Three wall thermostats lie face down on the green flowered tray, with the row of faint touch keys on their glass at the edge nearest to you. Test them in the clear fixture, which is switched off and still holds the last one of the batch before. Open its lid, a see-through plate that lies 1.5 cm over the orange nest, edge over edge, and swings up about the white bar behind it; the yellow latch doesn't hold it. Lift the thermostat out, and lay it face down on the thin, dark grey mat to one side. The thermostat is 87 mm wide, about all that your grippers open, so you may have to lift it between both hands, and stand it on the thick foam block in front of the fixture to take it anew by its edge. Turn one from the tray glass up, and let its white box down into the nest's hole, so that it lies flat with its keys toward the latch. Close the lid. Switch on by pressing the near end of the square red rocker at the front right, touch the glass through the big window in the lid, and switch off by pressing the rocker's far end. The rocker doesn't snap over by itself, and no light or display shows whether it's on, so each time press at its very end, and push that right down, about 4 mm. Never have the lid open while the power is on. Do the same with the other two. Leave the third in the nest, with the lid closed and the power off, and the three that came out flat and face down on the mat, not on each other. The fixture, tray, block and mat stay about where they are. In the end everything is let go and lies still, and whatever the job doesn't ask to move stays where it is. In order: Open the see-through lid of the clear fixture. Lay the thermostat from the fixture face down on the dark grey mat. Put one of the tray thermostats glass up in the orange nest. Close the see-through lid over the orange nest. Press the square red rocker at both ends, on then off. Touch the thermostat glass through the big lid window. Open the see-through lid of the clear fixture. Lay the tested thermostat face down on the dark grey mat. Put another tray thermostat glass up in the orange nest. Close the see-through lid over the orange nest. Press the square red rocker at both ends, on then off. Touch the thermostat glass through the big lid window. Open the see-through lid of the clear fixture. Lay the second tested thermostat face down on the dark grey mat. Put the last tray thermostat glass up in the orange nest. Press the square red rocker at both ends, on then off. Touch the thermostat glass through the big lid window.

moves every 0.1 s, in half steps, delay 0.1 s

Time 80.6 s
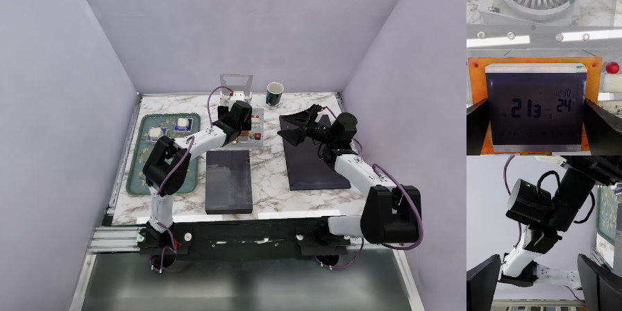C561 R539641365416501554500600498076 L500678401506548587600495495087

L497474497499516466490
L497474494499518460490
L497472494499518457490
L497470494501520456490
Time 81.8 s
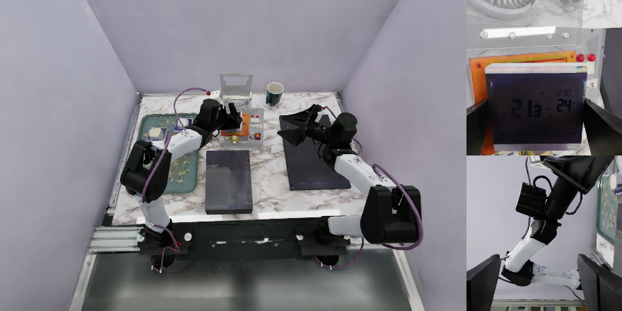C561 R539641365416501554500600498076 L496673399548538579582449474087

L489426488504516459490
L490408474505516458490
L491386460508516452490
R482500500 L496364447507514442490
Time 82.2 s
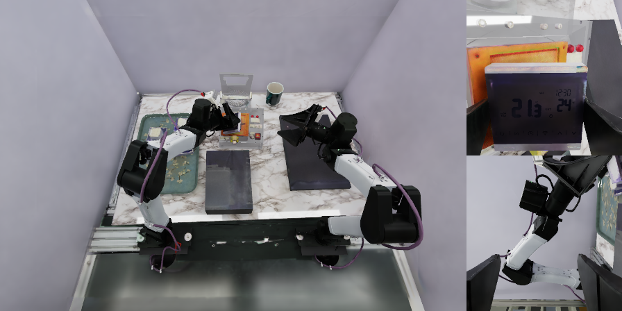C561 R539641365416501554500600498076 L495674394559538571573437474087

R464500502 L503342441508512434490
R446500503 L520324436503508422490
R433500504 L542310427499510412490
R433500509 L556298422497510404490
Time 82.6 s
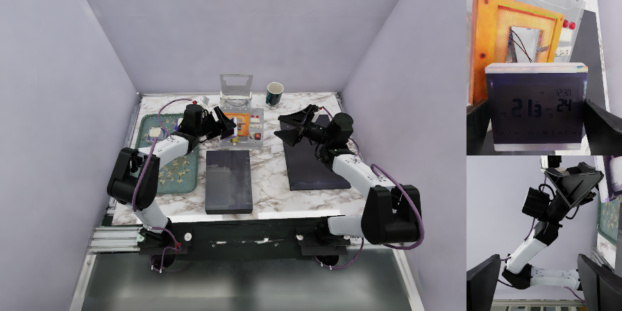C561 R533641364415501552500600498076 L493672384564539567559420491087

R435500515 L565290420497510401490
R437500517501506499500 L565288417496508396490
R437498517503506500500 L561288415496508396490
R457498515503506500500 L541304441507506415490
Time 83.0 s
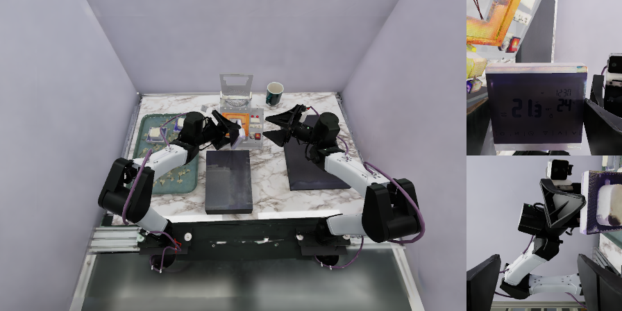C561 R523641365414502552500600497076 L501664372573531562529405512087

R477498513503506500500 L524318467522506435490
R492496510503506500500 L509332489534504451490
R497492508506506500500 L502344493539504460490
R497492506 L500350492543504464490
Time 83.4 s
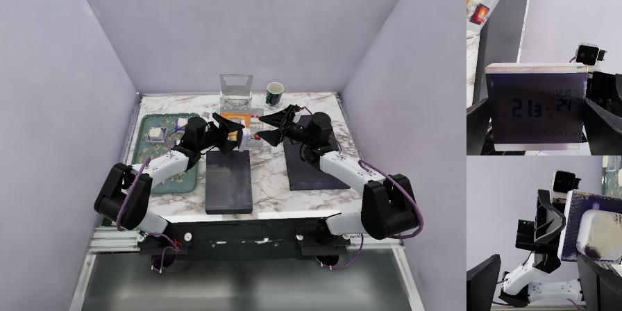C561 R520642365415502553500600496076 L504659369575526560515404522087

R496492504 L500354492546504467490
R496494501 L500360492545504470490
R496494501 L502380493542504475490
R497496500 L503410497535504482490
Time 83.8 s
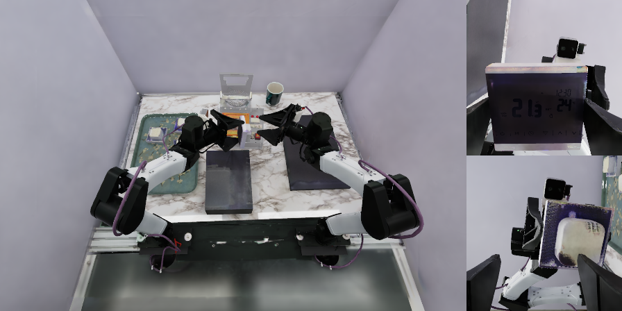C561 R521642366416501555500600498076 L504649367578515561507401515087

R496498498 L503438503528502486490
L503456506522500491490
L503464506517500492490
L501472507514498495490
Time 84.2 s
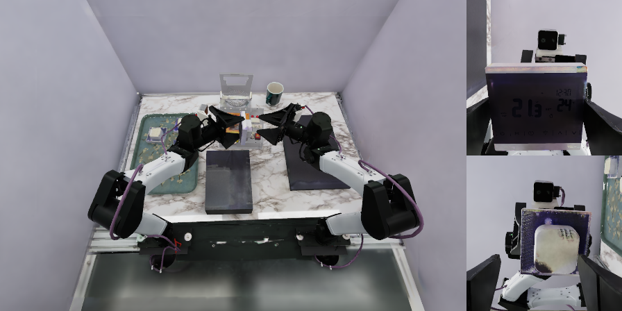C561 R520641366416500554500600499076 L505644367579507561503400507087

L501480507510498496490
L501486507507498499490
L500494506
L500498506
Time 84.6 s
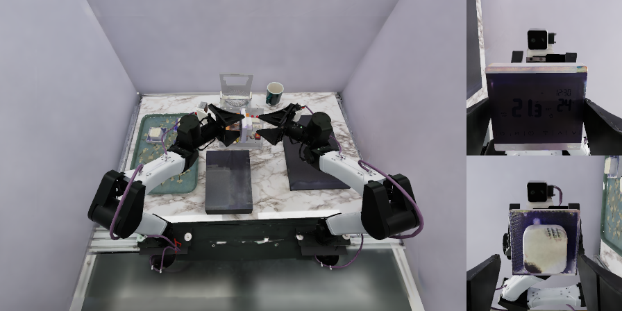C561 R520641366416500554500600499076 L505641367579502561501400503087

L500504506
L501506504
L500506503
L500508503
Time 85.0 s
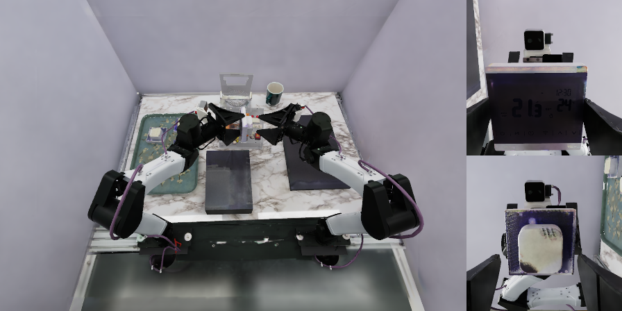C561 R520641366416501554500600499076 L505640367579502561501400502087

L500510503
L500510503
R489500499499498501500 L500508503
R477500499 L500508503
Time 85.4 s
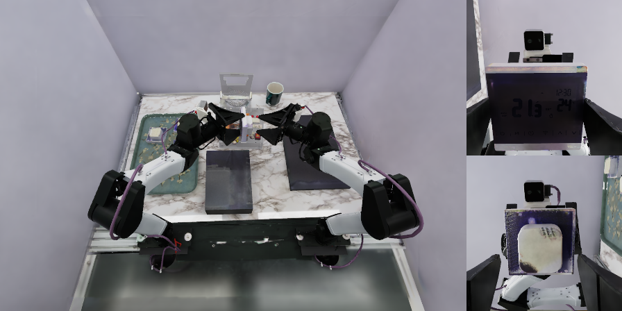C561 R520641366416501554500600499076 L505640367579502561501400502087

R477500499 L499508501
R477496502501498501500 L500506500
R481490503 L500504500
R481488506
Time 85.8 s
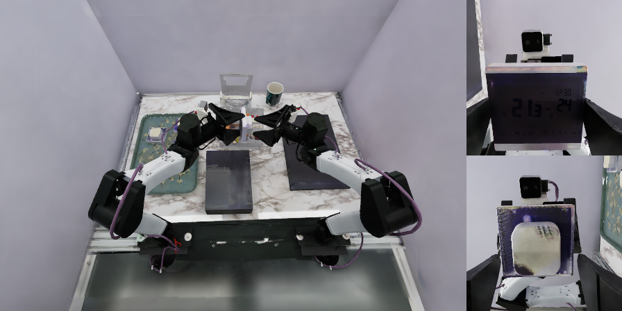C561 R516642366415502552500600498076 L505641367579503561501400502087

R486490502
R487490504501500501500
R487492504
R484492503501500501500
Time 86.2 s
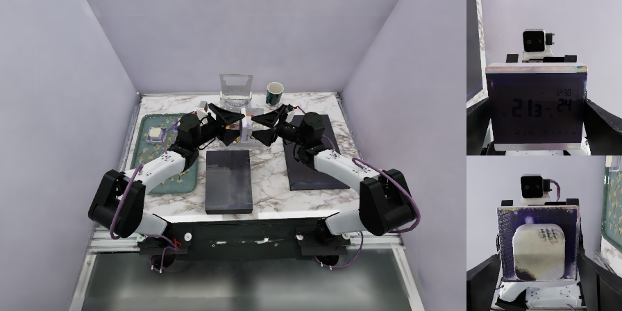C561 R514642365414501552500600498076 L505641367579503561502400503087

R483494502
R489494502
R496494504
R498492504
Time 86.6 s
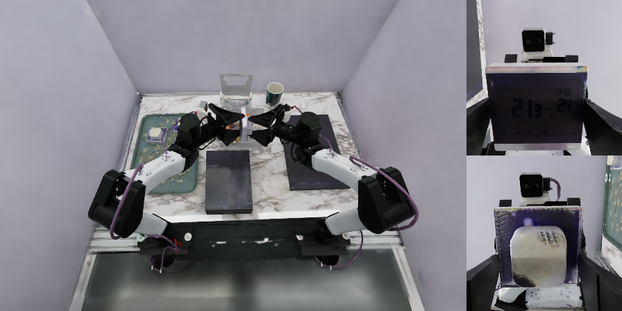C561 R511642365414501551500600498076 L505641367579503561502400503087

R501492504
R500492503
R500492503
R500494503
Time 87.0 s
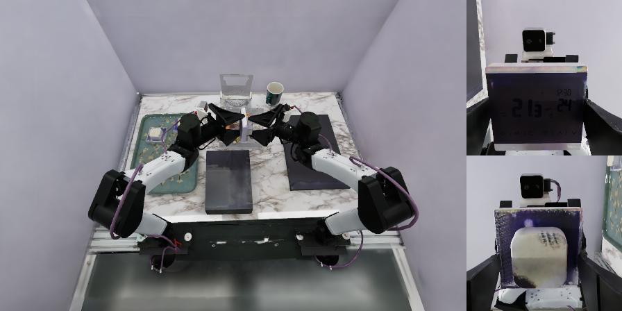C561 R511642365414501551500600498076 L505641367579503561502400503087

R500496503
R500498500
hold
hold
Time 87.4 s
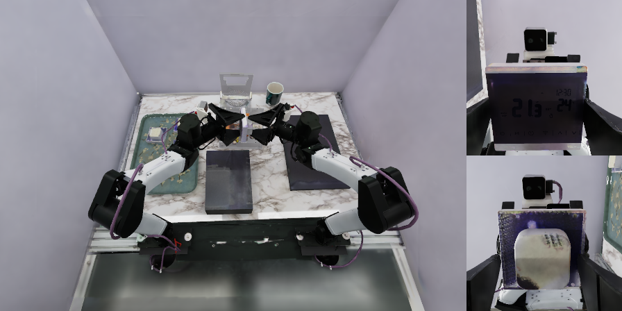C561 R511641366414501552500600499076 L505641367579503561502400503087

R500500500501498501460
R500500500501498501460
R500500500499498501467
R500496497499498501483 L499506499
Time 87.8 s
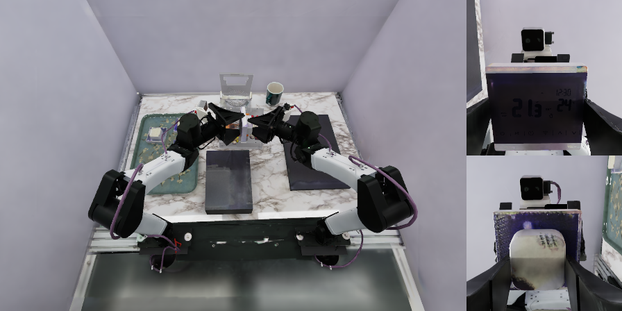C561 R511642366414500552500600499050 L505640368579502562501400502087

R500496497499498501483 L499504499
R500496497500498500483 L499504499
R501496499 L500504497
R500496497 L501504499
R500496497 L501504499499502499514
R499498496 L499504499
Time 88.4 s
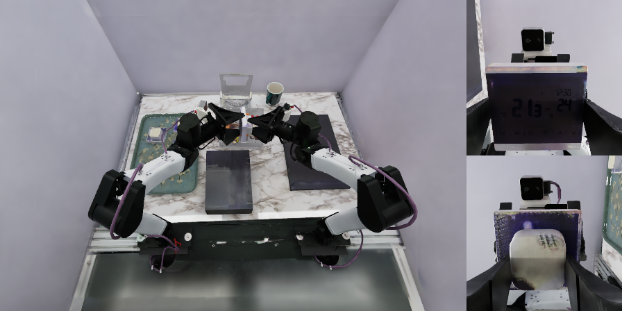C561 R511642366414500552500600499051 L505640368579502562501400502087

R500498497 L500504500
R500496497 L501504499
L501504499
L500506500
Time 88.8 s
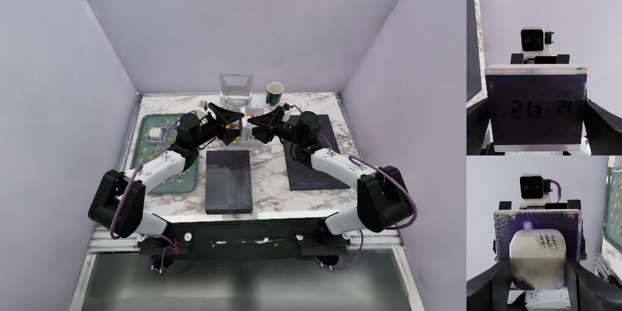C561 R511642366414501551500600499051 L505640368579502561501400502088

R513498499 L480504499
R524498500 L465506497
R542498502 L441508497498500504500
R559500509501504499490 L425510495500498508500
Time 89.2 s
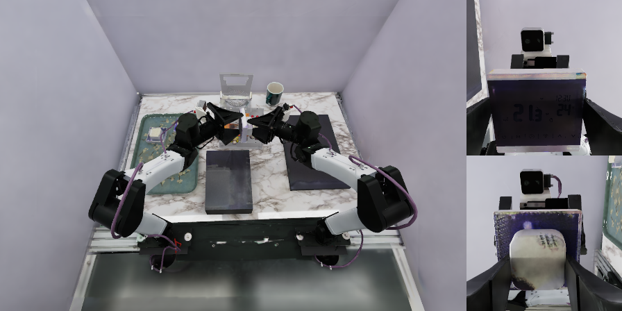C561 R512642365413501549501600498051 L501641369579502562501400502088

R581516524504506478490 L414526497496498531500
R592536536504504456490 L409544498492500553500
R599556548506502435490 L408566502486500574500
R603566555508500423490 L406574506486502586500
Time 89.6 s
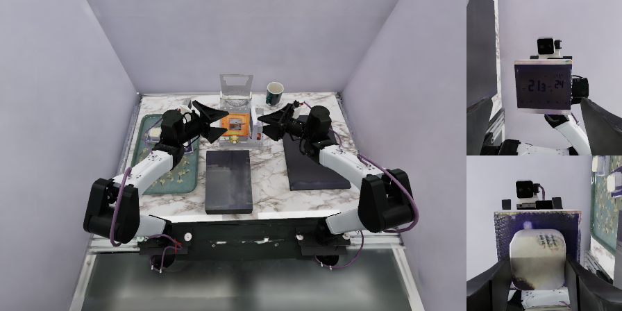C561 R525643372416512553513599499051 L487643373574514566516401504088

R605590554504498415490 L404586501481502592500
R605618551495498411490 L398598495478502595500
R609638547489498407490 L393612494474500596488
R617638546489500405490 L387622497471496599488
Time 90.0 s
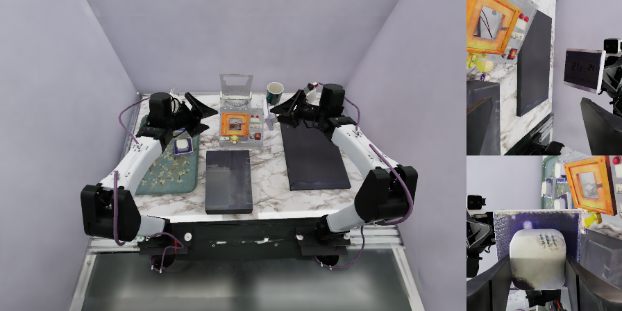C561 R539649384426538556548587505051 L473649378561542567552415506086

R621626545492500405490 L381620497469494600491
R627614545495500405490 L378608496472494601500
R628608546495500405490 L374596498475494598500
R632604548495502405490 L368590497476494599500
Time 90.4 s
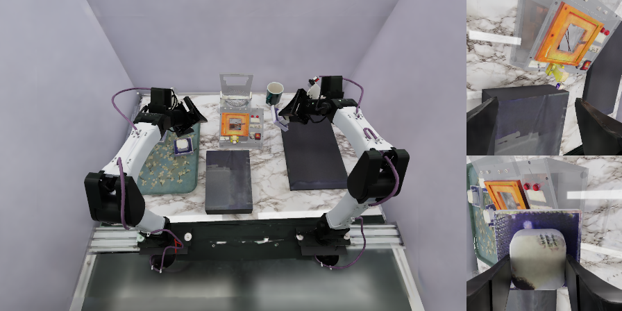C561 R554662393448564556579561504051 L459663381534569564582445516076

R636600550498502405490 L370586499477494596500
R640596551498502405490 L373580499478494592500
R629594545497502413490 L397580496482496576500
R618592542498504423490 L417582491485496562500
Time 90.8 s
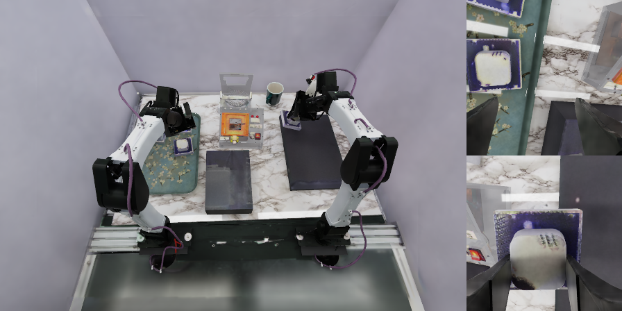C561 R569675402477579557597525504051 L444675384502581559596482522076

R588594526499502445490 L444588489489498542500
R564594518501502462490 L461600484492500526500
R543592509501502477490 L477576486493502517500
R534596502499502484490 L486544491495502512500
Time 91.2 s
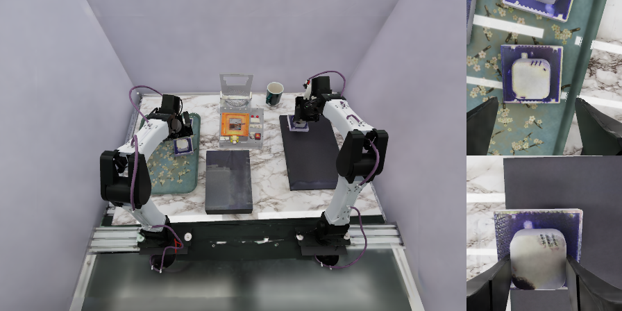C561 R576686405493582557600506504051 L438688383490583555597496524076

R528580501499502487490 L487514498498500510500
R525564501501502489490 L489506494498500510500
R525550501501502489490 L489508488494500508500
R524544500500502492490 L489510485494502508500
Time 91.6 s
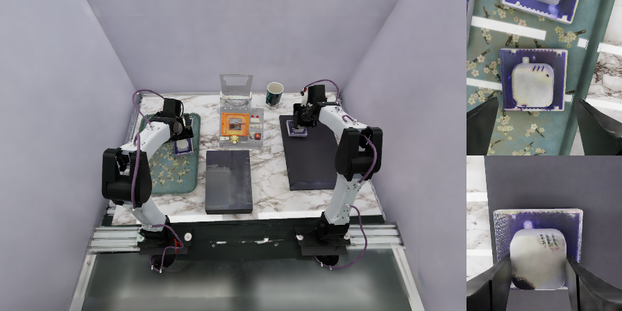C561 R577694406494582557600505504051 L437689384489581557597497524076

R524542497498502491490 L492510485493502507500
R523540493495500491490 L494510484494502505500
R523536490495500491490 L495510486494500503500
R522534488495502491490 L498510486493500501500
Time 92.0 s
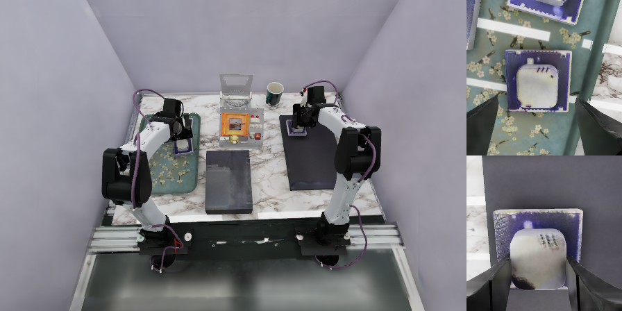C561 R577695407494581558600504504051 L436689384487581557597500523076

R522530488495502491490 L500504492
R523532487495502491490 L500502494
R521528487493502493490
R517520492496502496490
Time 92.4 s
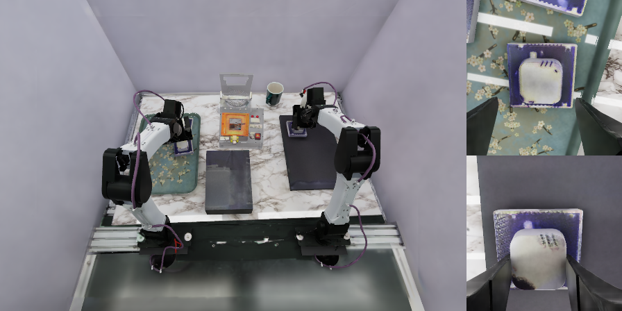C561 R578698406496582557600502504051 L436690382487583554597501523076

R513510496 L503498503
R511510498 L503498503
R511510498 L503498503
R510508496 L503496503
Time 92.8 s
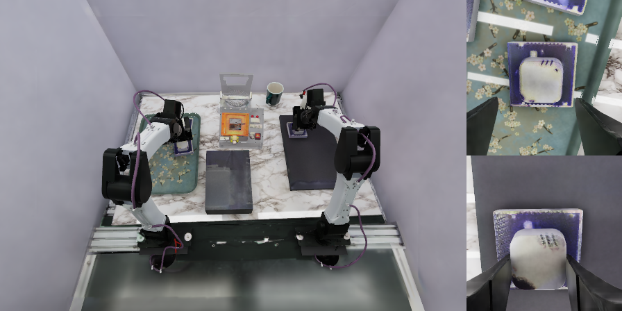C561 R578698406496582557600502505051 L436690382487583554597501523076

R510508496 L501496504
R510508496 L501496504
R510508496 L501496504
R510508496 L501496504
R510508496 L501496504
R510508496 L501496504
R510508496 L501496504
R510508496 L503496503
R510508496 L503498503
R510508496
R510508496
R506504497499502499538 L503512506
R500500500500500500538 L502524509500502500500
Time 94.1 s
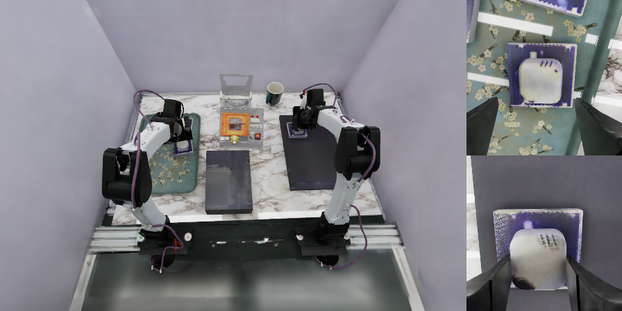C561 R578698406496582557600502505054 L436690382487583554597501523076

R500500500500500500534 L504534513
R490498498 L506538516503504500500
R485500495 L505528512504504499500
R483502493497496503500 L504528507504504499500
